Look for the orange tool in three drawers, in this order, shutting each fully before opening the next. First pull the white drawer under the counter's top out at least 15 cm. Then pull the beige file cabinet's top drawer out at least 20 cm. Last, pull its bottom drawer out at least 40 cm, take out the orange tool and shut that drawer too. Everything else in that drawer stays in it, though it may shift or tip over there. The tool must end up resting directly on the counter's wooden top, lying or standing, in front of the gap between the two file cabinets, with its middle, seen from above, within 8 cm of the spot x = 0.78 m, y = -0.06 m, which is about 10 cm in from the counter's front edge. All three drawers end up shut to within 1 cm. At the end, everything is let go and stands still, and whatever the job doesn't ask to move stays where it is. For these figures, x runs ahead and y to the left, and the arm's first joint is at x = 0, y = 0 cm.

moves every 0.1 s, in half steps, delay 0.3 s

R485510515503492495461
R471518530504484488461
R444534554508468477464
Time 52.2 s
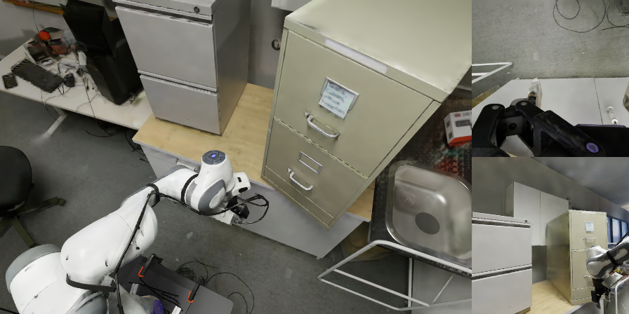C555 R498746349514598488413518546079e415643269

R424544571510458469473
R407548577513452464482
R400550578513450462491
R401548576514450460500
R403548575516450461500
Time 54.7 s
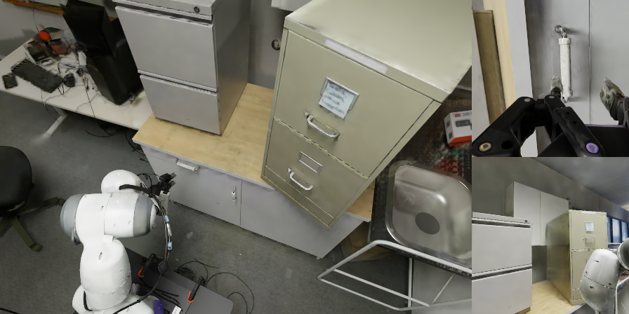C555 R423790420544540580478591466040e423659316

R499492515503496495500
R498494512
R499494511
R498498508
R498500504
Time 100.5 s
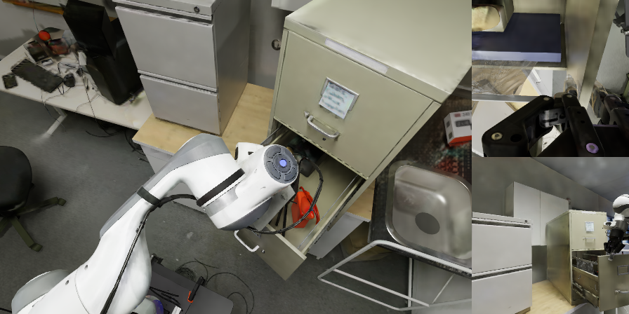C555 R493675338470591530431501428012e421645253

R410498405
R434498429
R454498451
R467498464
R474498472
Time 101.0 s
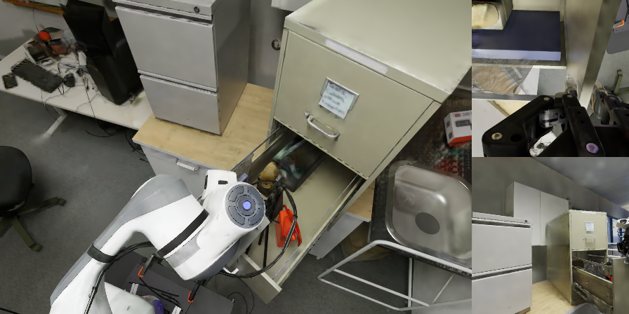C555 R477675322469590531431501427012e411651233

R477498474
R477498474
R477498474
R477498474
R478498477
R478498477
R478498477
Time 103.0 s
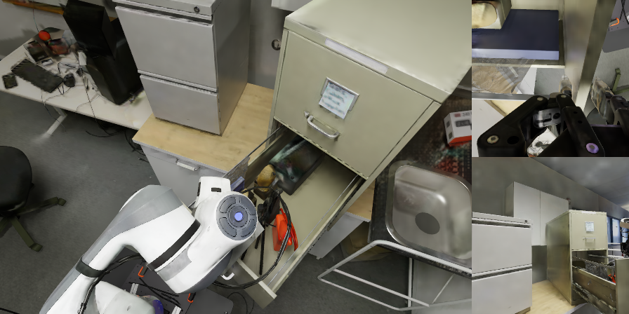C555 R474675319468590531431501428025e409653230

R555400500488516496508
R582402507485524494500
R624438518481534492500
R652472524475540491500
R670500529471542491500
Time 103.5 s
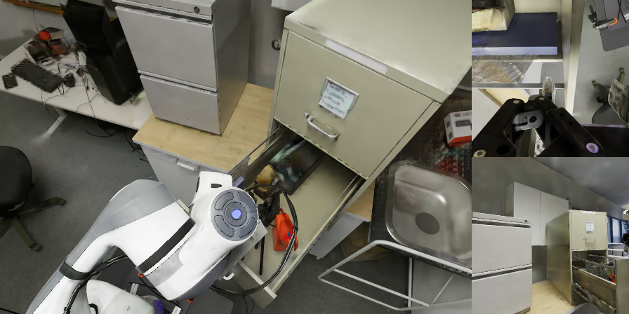C555 R477663315472591531427501432055e411651234

R676512530469544490500
R678520531471542487500
R675526532472542485500
R668534533474540484500
R663542535478538486500
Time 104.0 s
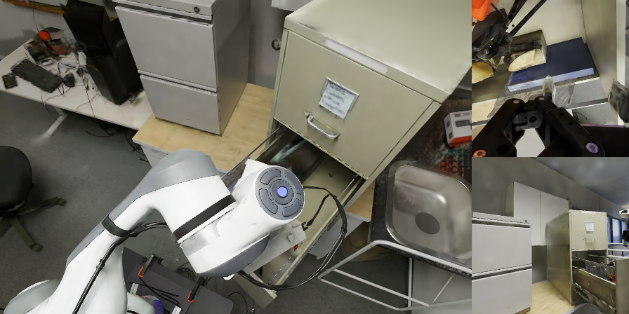C555 R502660316482595526412496453055e421645252

R654552534482534488500
R648558533482532488500
R624550527485526490500
R602540525487520491500
R567520522493512492500
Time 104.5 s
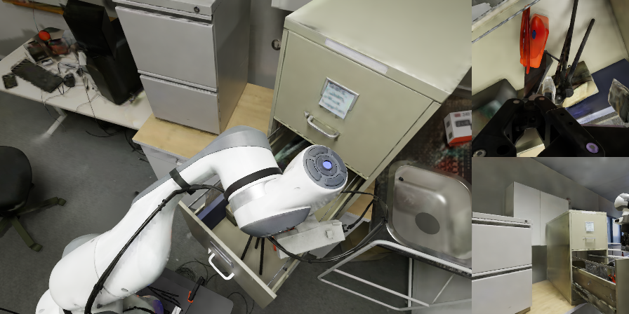C555 R529669319492598516403497475055e431646273

R544504519498506492500
R527492517499502493500
R518488517503500495500
R515490515
R513494514
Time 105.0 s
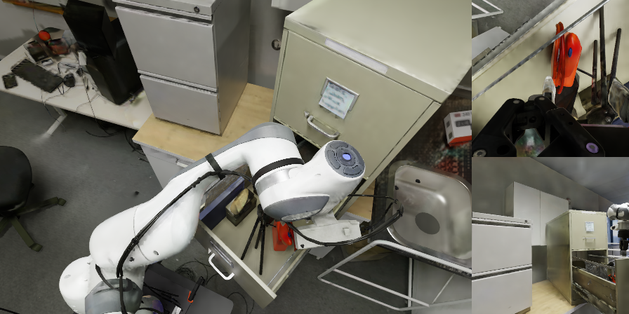C555 R542677320496600509401497485055e439649285

R511498513
R510500510
R508502506
R504502500
hold
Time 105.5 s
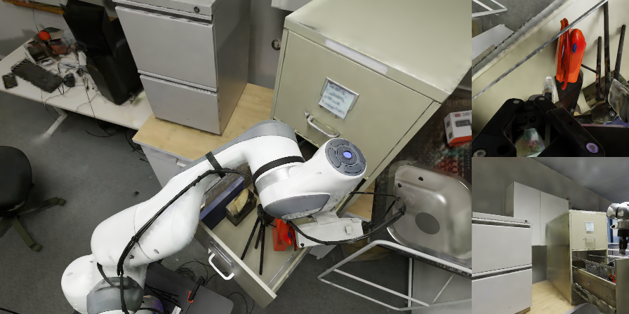C555 R543675322498599511401499486055e440650286

hold
hold
hold
hold
R496498503
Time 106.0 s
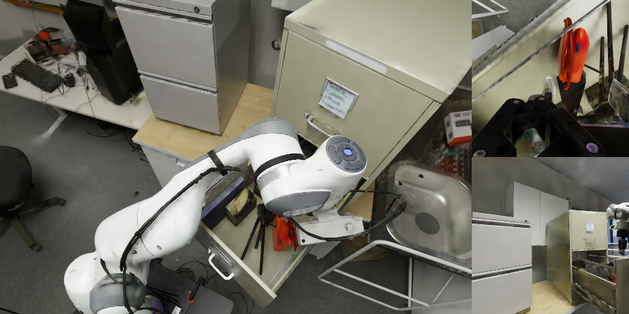C555 R544675322498599510401500486055e441650287

R496498503
R496498503
hold
R487514511500504500500
R478528520500508500500
R474550523500510500500
R470568518499510502500
R472574510499508502500
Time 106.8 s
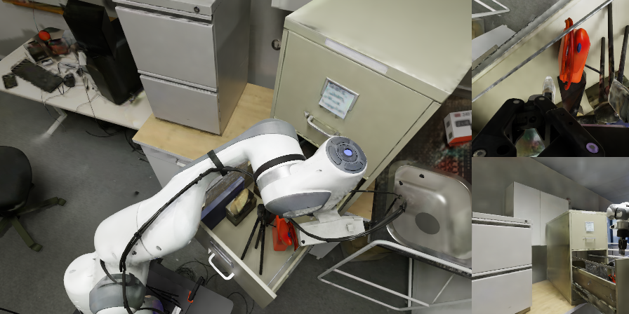C555 R544675322498599510401500485055e441650287

R476572503
R478554499
R479534498
R481520497
R485512499
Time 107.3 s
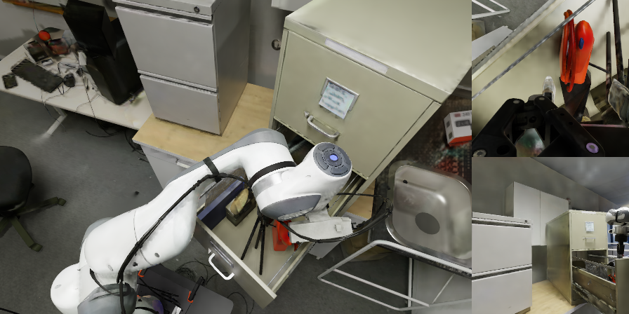C555 R543684326500599511401501490055e435647282

R488510498
R490510497
R492510498
R494506499
R496504498
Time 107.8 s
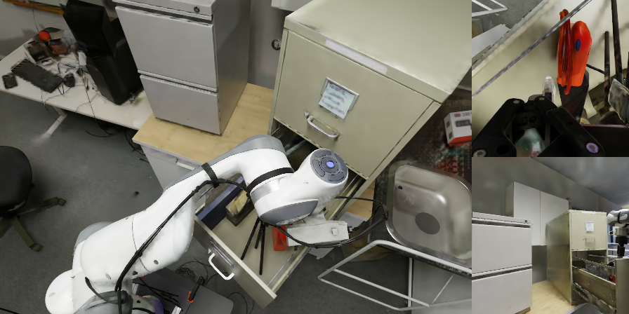C555 R542687325499599512401500490055e433646279

hold
hold
hold
hold
hold
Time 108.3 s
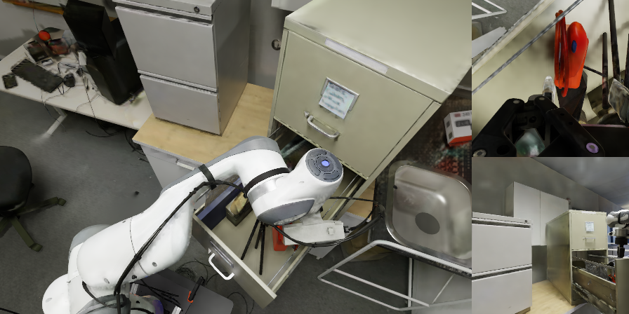C555 R540688325499599510400500491055e432646278

hold
R504518500
R504536500
R503556499
R500568500499498502500
R496572500
R494572499
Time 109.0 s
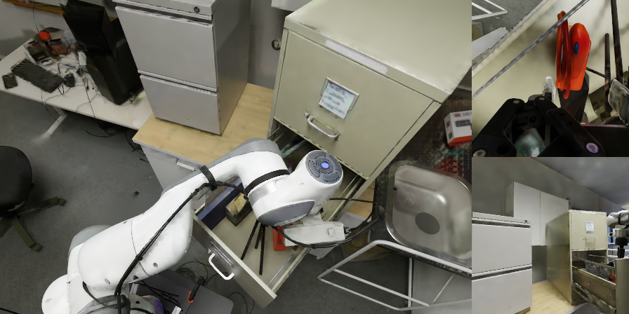C555 R541690325500599510400501491055e432646277

R492568498
R492562498
R492554498
R492548498
R493542496
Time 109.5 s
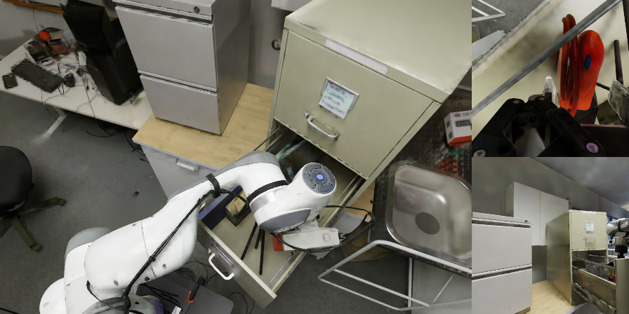C555 R542704325499600509400500490055e431646276

R495540497
R496526495
R496514495
R496504495
R497498496
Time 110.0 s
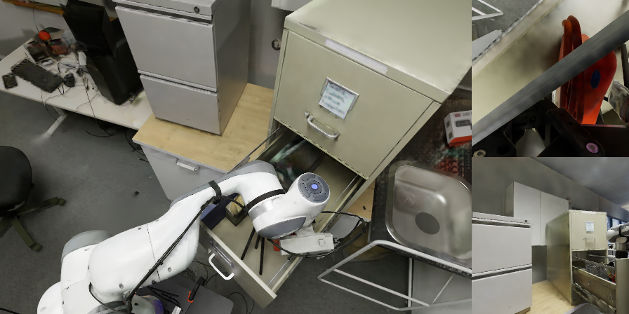C555 R541713326499600509401500490055e431645274

R498496495
R498498495
R500498496
hold
hold
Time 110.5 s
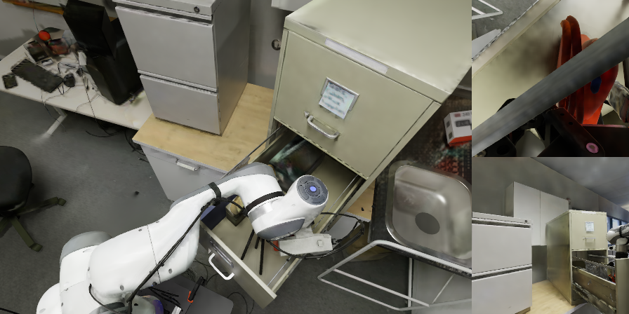C555 R541714326499600510401500489055e430645273

hold
hold
hold
R501500498500500500460
R501500498500500500460
R501500498500500500460
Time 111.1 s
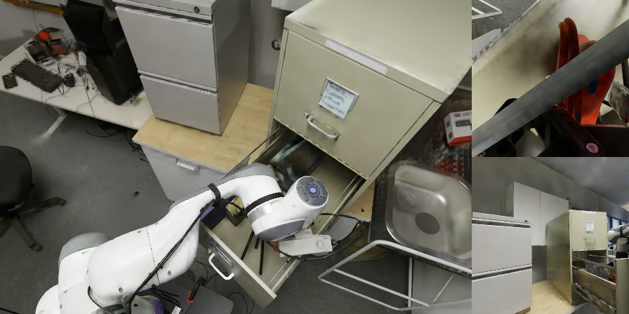C555 R541714325499599510401500490055e430645273

R501500498500500500460
R501502498500500500461
R501502498500500500461
R501502498500500500460
hold
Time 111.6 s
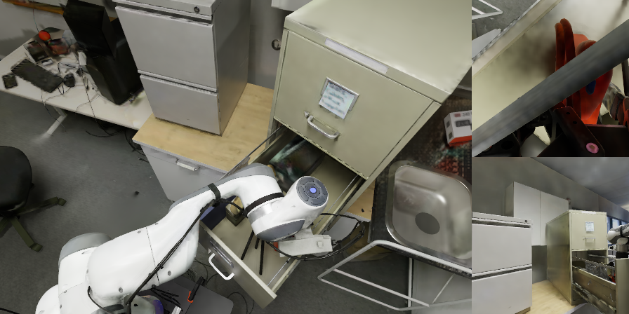C555 R541714325499599510401500490040e430645273

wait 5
R498488495
R498476492
R493460487
R490444485
R485420485
R482398486502502501490
R482380486502506501490
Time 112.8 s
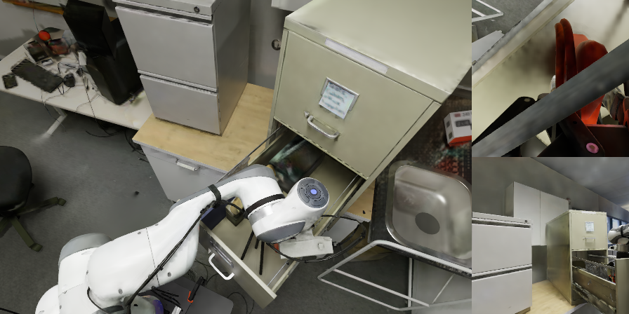C555 R541713324499600510400500490040e430645272

R488366484501510498490
R487360482502516496490
R485362481505518496490
R481366481507528495490
R476370481511534492490
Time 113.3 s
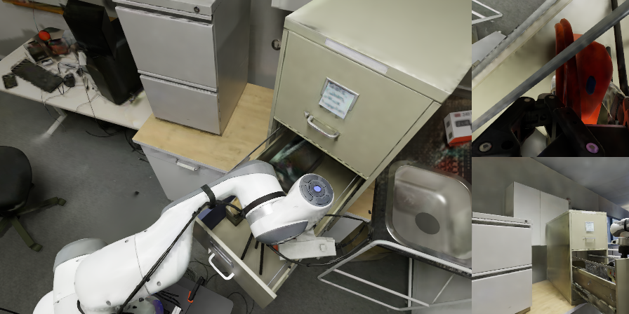C555 R539703321498599510400499492040e429645270

R472374480514542491490
R467378480517544489490
R466382479519546490490
R466384479522546489490
R468396483519542490490
